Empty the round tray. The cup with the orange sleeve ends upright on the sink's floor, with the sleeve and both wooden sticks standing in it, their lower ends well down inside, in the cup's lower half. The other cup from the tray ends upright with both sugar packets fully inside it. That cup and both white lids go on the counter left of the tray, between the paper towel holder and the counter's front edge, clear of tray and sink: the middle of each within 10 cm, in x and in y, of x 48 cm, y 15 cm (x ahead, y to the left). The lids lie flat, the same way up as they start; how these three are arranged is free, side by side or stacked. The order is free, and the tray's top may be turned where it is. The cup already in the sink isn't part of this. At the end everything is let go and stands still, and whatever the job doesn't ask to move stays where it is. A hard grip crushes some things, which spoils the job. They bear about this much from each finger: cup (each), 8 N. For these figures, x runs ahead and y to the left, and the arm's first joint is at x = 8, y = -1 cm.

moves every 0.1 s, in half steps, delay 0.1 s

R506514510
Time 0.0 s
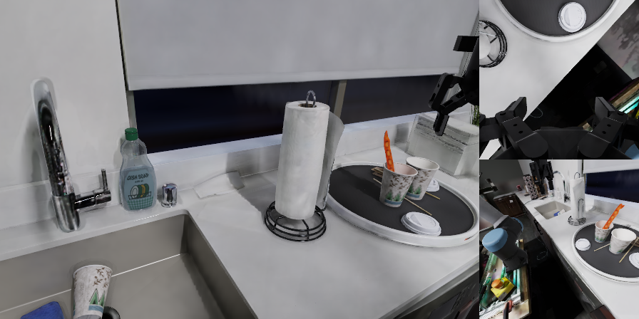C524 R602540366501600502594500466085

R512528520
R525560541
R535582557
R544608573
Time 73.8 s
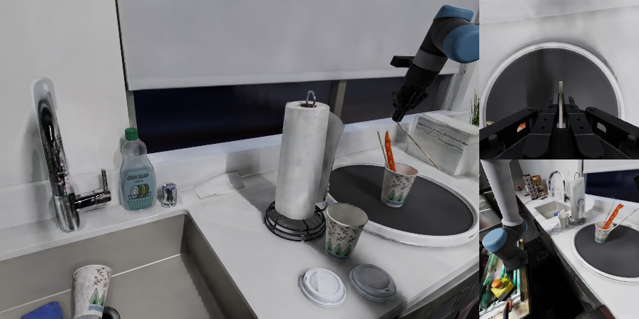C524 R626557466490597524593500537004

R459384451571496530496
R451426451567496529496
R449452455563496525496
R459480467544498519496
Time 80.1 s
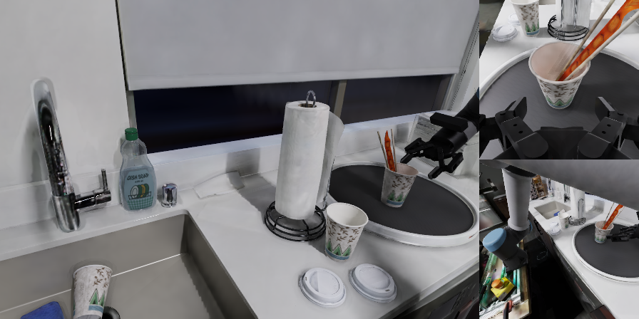C524 R634590439428563470462500593085

R443524473
R429526468
R435520473
R456512481
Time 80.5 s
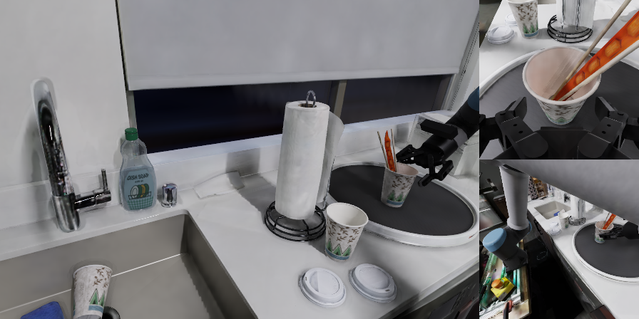C524 R626595435428563470462500593085

R480502494500500500493
R490498496500500500493
R498496500500500500493
hold
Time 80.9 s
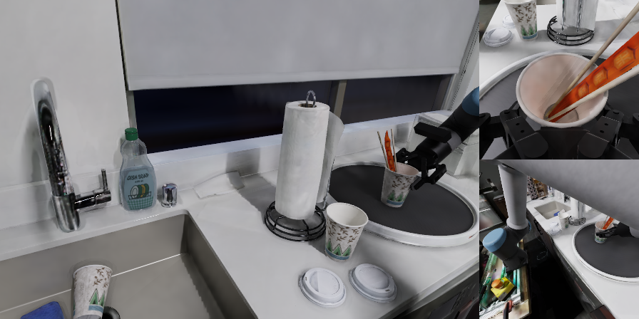C524 R620596433428562470462501592078

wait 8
R500490500
R500482500
R500474500
R500472500
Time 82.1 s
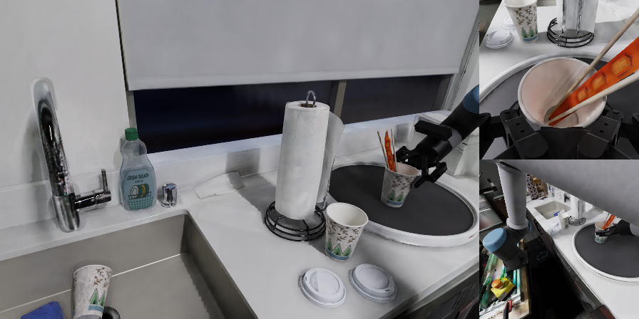C524 R620594433428562470462501592078

R504456504
R510442506
R514444508
R516456506
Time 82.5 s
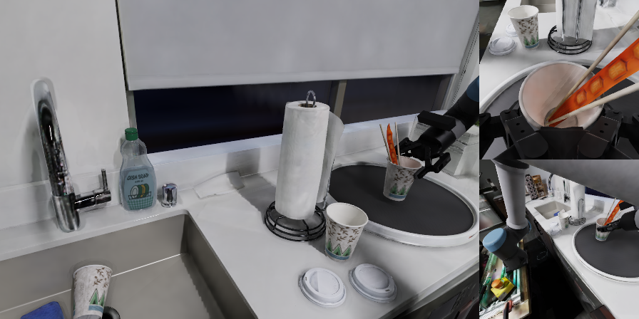C524 R621586433428562470462501593078

R512478504
R508488504
R506498502
R506498502
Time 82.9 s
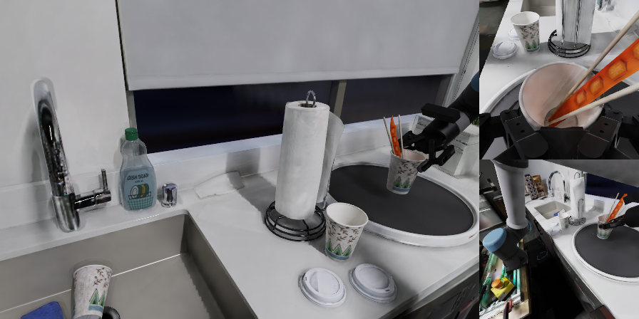C524 R622583434428562470462501593078

R504500500
R504500500
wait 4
R492494488
R481488476
R463476455
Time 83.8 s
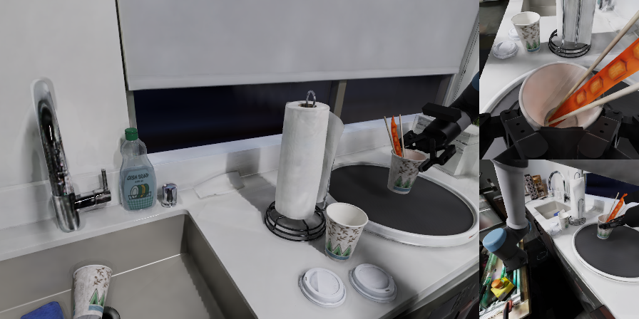C524 R622582434428563470462500592078

R449468441
R428456416502498500500
R418450404
R406446392
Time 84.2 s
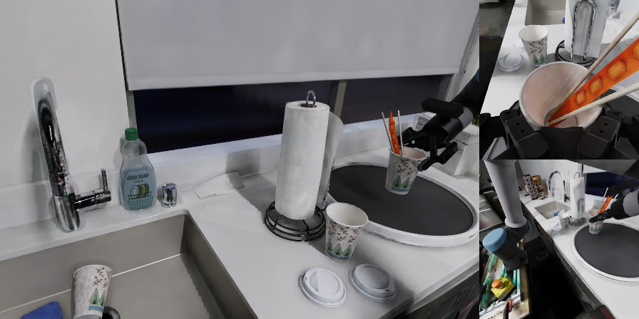C524 R614577423428563470462500592078

R404446392500498500500
R400450390
R400454390500496500500
R396458390500496500500
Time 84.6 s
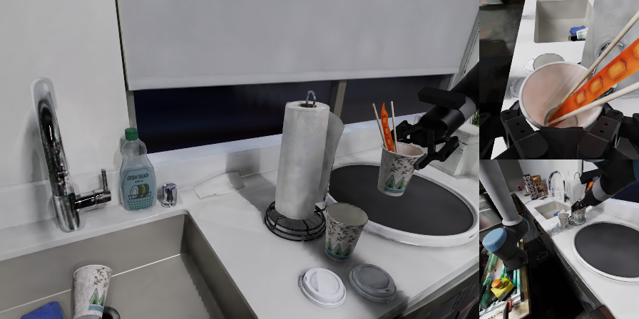C524 R595566401429563469460500592078

R394462390500494500500
R388472392500492500500
R384480395500490500500
R380496399500488500500
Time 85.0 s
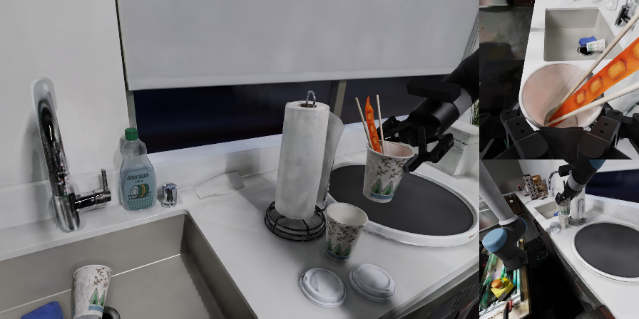C524 R579560384430563467457500590078

R378508403500488500500
R378518403498488500500
R378520401498488500500
R382524399498486500500
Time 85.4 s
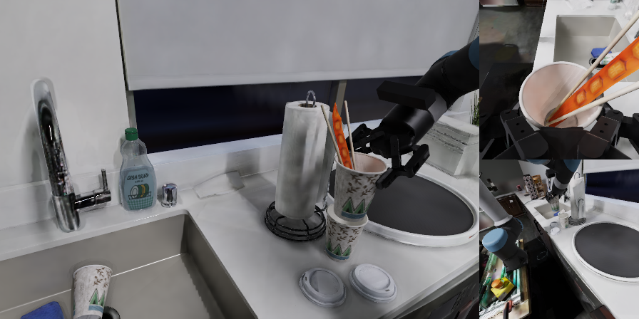C524 R554561364433563461449500586078

R382526399500486500500
R386528399500488500500
R386530397500488500500
R388532394500488500500
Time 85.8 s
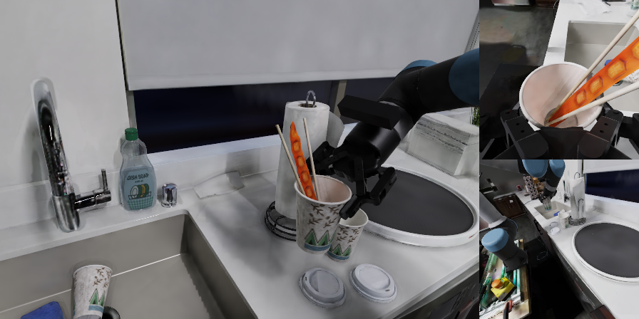C524 R533565347437563456443500582078

R388534394498488500500
R384540401498486500500
R380544409498482500500
R372552423498476500500
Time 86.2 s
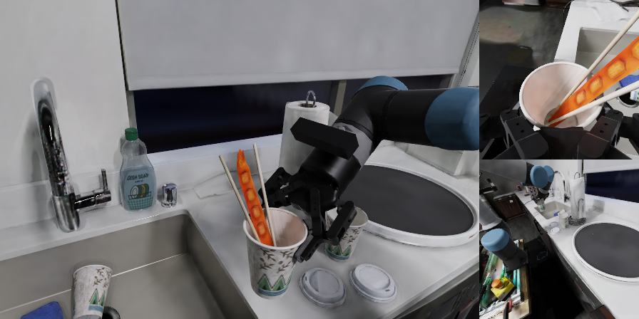C524 R512571329441563450436500577078

R369556435498472500500
R365564459500466500500
R363568475500460500500
R366574505500454500500
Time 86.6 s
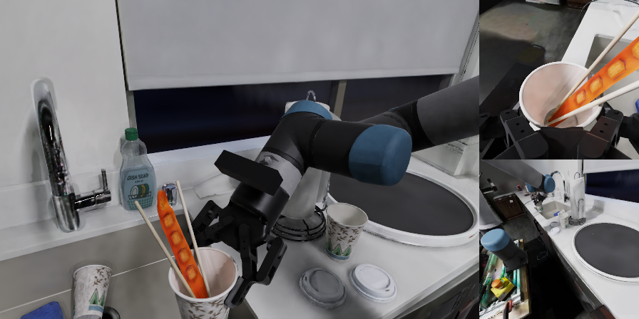C524 R488582319451563440423500563078

R372576521498452500500
R387594531500454500500
R395608524500458500500
R418632516500466500500
